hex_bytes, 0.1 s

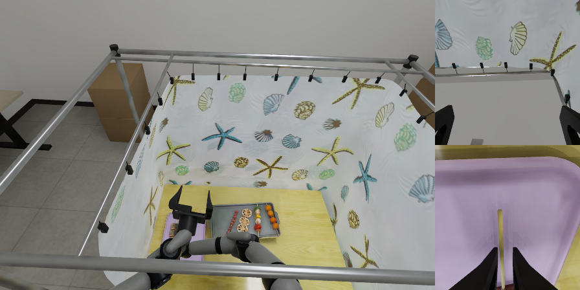R -213 1190 366, -12 98 18, -99 -13 4, 13. L -62 634 393, 14 -13 98, -99 -10 13, 89. Camera 1212, 1 72 69, 100 -2 0

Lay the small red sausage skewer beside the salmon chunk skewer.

7F47FB7E38037FF806DC380080080080080080002E
